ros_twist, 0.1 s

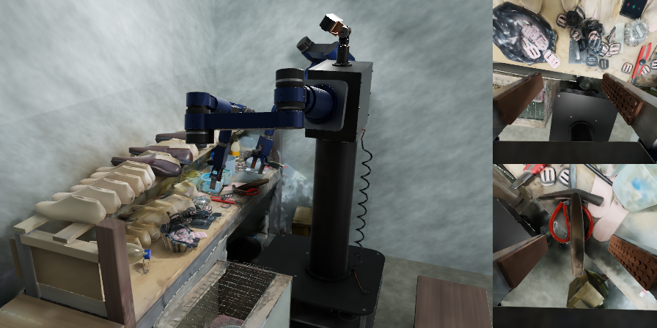R 408 -328 99, 23 24 -94, 74 -68 1, 75. L 411 133 201, 20 3 -98, 17 -99 1, 75. Camera -350 1651 911, 36 -87 -34, -93 -38 0

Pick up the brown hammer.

right_twist: {linear: {x: 0.031, y: 0.034, z: -0.148}, angular: {x: 0.00, y: 0.00, z: 0.00}}
right_gripper: {position: 0.053}
left_twist: {linear: {x: -0.018, y: -0.003, z: -0.010}, angular: {x: 0.00, y: 0.00, z: 0.00}}
left_gripper: {position: 0.075}
